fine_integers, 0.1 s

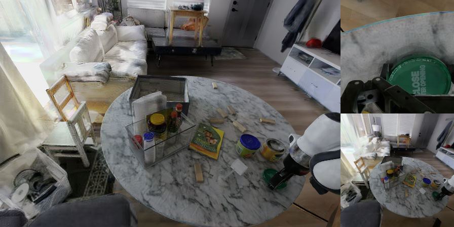R 348 -90 4, 0 0 -100, 24 97 0, 86. Camera 396 480 596, 56 -53 -63, -64 -77 7
34836,-8993,355,3776,31180,29,8582

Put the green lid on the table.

34855,-9004,336,3761,31169,28,4580
